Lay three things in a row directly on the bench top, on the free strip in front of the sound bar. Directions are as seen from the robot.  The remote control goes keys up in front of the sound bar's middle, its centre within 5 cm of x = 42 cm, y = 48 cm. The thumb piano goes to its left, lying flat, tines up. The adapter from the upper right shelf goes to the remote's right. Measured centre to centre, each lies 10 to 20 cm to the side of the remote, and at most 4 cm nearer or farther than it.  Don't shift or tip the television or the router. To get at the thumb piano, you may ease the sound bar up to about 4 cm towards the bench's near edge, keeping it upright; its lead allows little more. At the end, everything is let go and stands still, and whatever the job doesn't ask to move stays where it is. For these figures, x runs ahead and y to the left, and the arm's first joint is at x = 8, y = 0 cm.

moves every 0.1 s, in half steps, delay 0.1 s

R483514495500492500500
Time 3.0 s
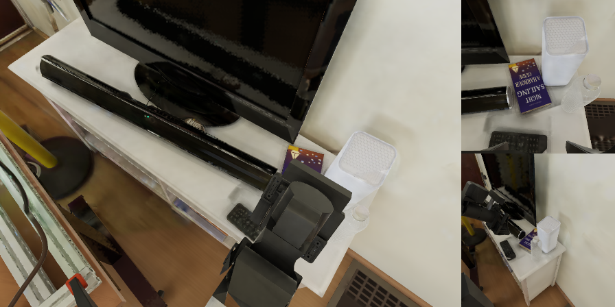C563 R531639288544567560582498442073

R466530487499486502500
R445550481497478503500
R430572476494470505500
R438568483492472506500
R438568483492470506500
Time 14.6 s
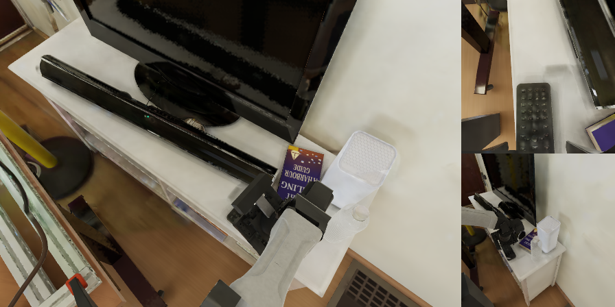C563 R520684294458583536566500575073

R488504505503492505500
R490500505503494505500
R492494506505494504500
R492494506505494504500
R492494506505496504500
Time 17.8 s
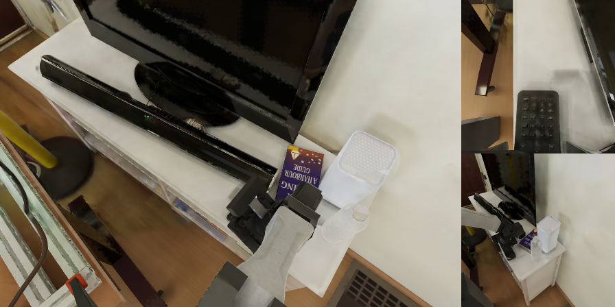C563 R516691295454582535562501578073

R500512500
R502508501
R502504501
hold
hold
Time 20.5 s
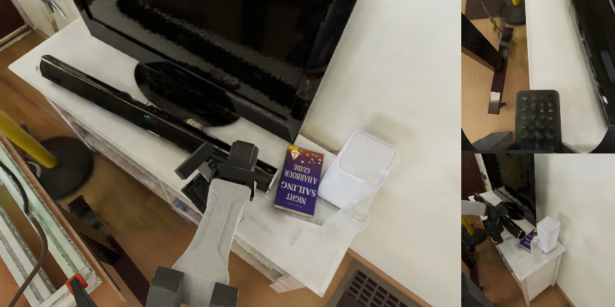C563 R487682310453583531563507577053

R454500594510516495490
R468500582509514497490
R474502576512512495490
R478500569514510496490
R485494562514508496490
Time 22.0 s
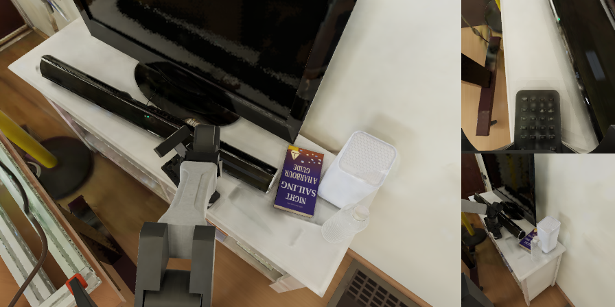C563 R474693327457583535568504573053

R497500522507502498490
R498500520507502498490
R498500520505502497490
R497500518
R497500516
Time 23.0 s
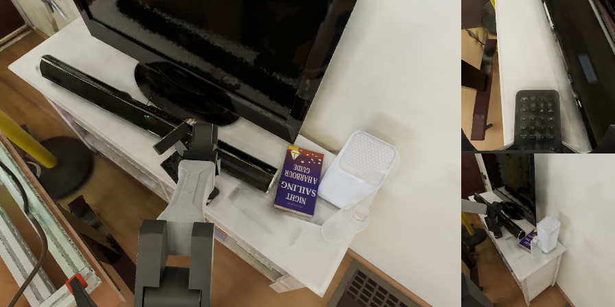C563 R474693330458582538569502573052

hold
R502498501500502500521
R502498501500502500521
R502498501500500500520
R500496500
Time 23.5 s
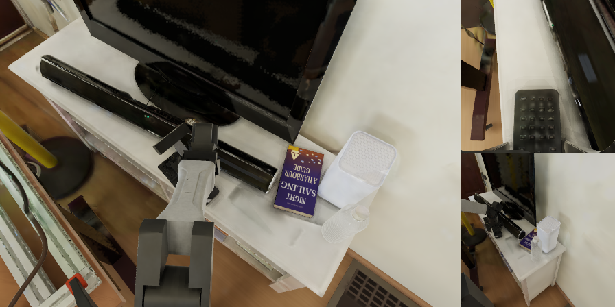C563 R474694330458583538569502572073

R502496501
R501496503
R500496500
R505470497507500504500
R508446494512500510500
R517440485521500519500
R523436474529498528500
R542444459537498535500
R550452455542498539500
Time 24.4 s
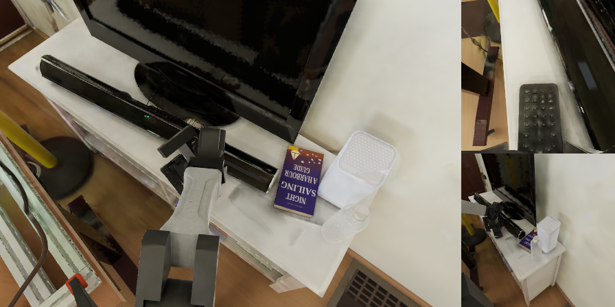C563 R476690327453577543570503571073

R548458454548494542500
R542456459551492543500
R529452474556490541500
R518450483558490537500
R504452493556488534500
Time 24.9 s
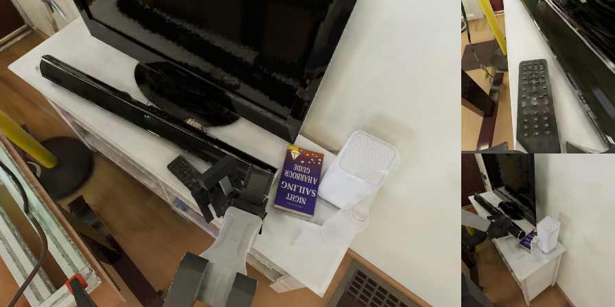C563 R489690316438551560573509568073

R498454499554488529500
R497460503546490527500
R496474501538492525500
R495488494528494524500
R497494491524496522500
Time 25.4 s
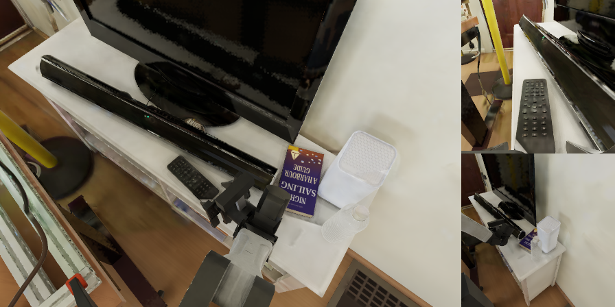C563 R489686316431527567570502571073

R499492491521496519500
R500490492520496517500
R500488492517496514500
R499490491515496511500
R497494491512496508500
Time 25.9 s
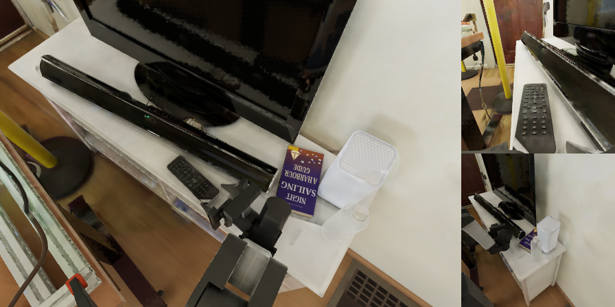C563 R490688317429514569570502572073

R495496490510498507500
R492498491506498506500
R488500492506498506500
R485502495505496506500
R482506497503496505500
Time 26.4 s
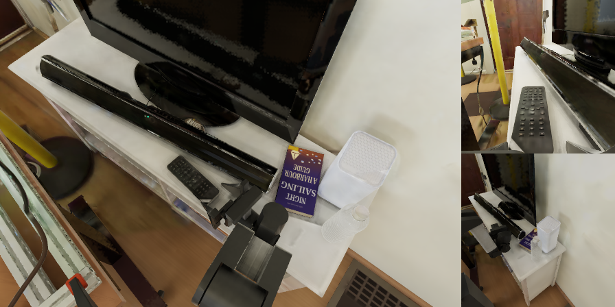C563 R490689318429508570570501571073

R482504497501496504500
R479504500
R480504502
R482506505501498503500
R489502503
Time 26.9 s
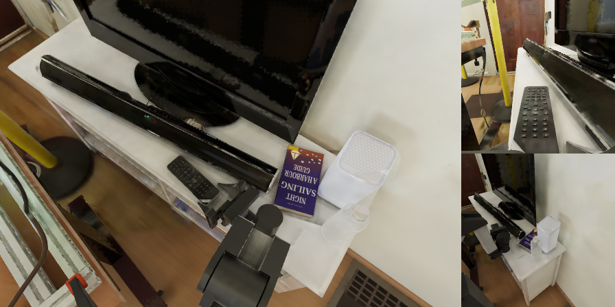C563 R487691318427507568569502573073

R495498503
R499494502
R499494502
R499496502
hold
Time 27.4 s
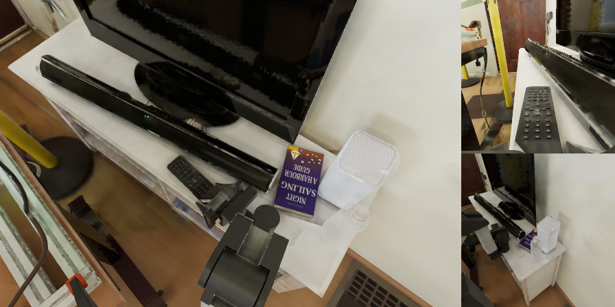C563 R486691319427506568568502573073

hold
hold
hold
hold
R500500500500500500495
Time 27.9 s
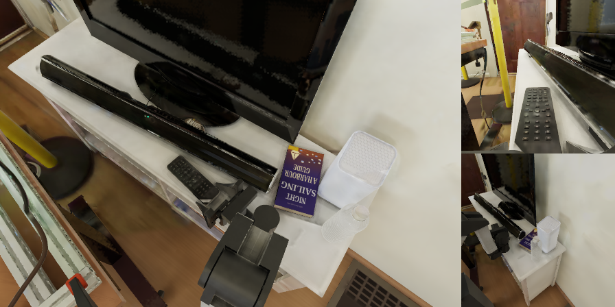C563 R486691319427505568568502573073

R501500498500500500495
R501500498500500500495
R500500500500500500495
R501500498500500500495
R500500500500500500495
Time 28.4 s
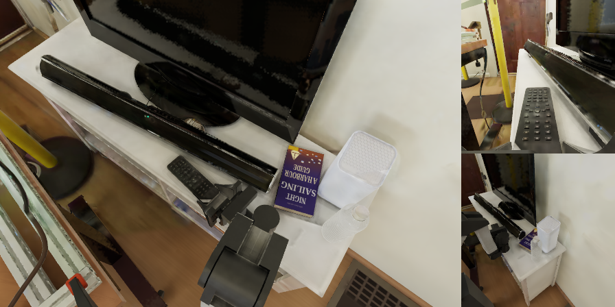C563 R486691319427505568568502573060

R501500498500500500495
R501500498500500500495
R500500500500500500495
R500500500500500500495
R500500500500500500495
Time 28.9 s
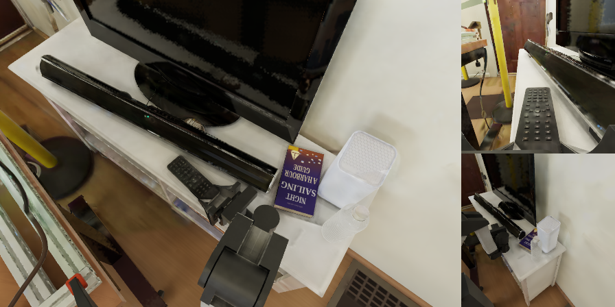C563 R486691319427505568568502573054

R501500498500500500495
R500500500500500500509
R497484501
R495468503
R492454506
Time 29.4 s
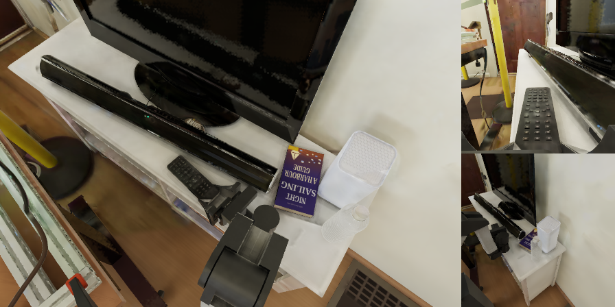C563 R486691319427506568568502573054

R489438509
R486434510
R485440508
R491460503
R494476500
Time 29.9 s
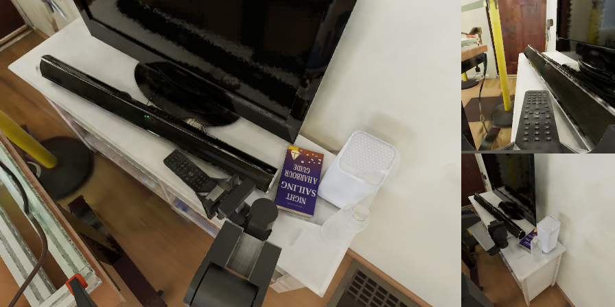C563 R484683321427505568568500573054

R496484499
R498484499
R498482499
R497482501
R497482501
